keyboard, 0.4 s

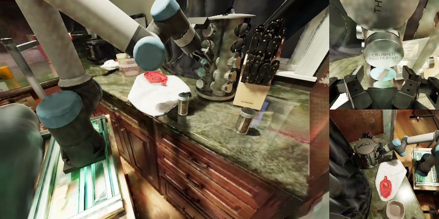R 169 169 614, 61 66 44, 59 0 -81, 70. Camera 349, -2 57 82, 100 4 0

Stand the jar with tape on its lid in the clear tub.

> a2 r1 s1 x40
